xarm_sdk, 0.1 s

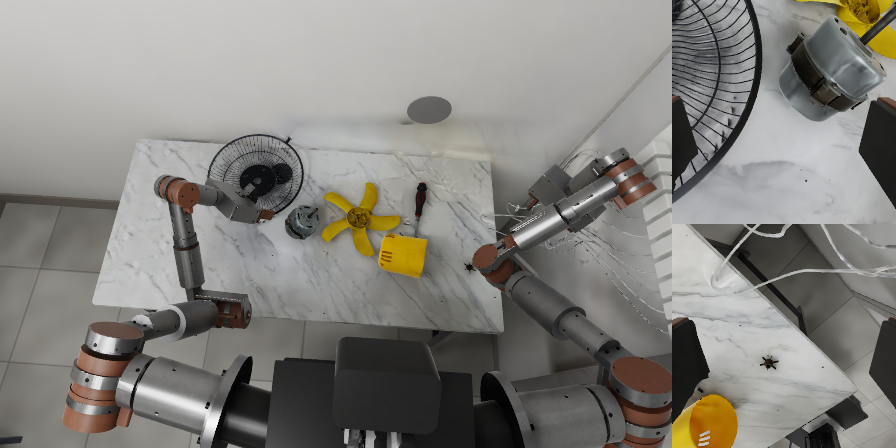R 464 -445 219, 2 2 -100, -71 -70 -3, 72. L 479 281 130, 22 -60 -77, -64 -69 35, 72. Camera -24 54 1246, 39 2 -92, 6 -100 1
right.set_servo_cartesian([464.1, -445.4, 219.4, -178.1, -0.1, -45.2])
right.set_gripper_position(847)
left.set_servo_cartesian([478.7, 281.4, 130.4, 155.7, -32.3, -29.4])
left.set_gripper_position(847)

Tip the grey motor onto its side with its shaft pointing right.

right.set_servo_cartesian([465.3, -444.6, 221.3, -178.1, -0.1, -45.1])
right.set_gripper_position(846)
left.set_servo_cartesian([471.8, 246.7, 137.2, 160.5, -43.8, -46.4])
